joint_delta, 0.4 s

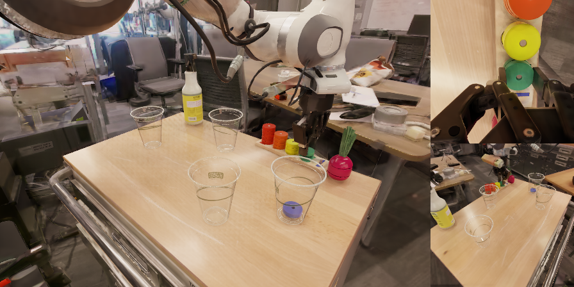R joints -7 60 -5 -55 5 116 84, 777 -126 39, 0 0 -100, 100 -8 0, 36. Camera 216 -332 355, 64 61 -47, 68 -73 -2

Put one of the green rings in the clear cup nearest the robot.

R501465499494499471500491
